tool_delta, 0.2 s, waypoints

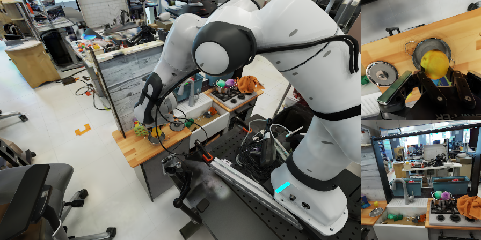R -141 704 639, -4 100 5, -94 -2 -35, 47. Camera 781, 0 70 72, 100 1 0

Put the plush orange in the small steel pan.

R502499501501501501460
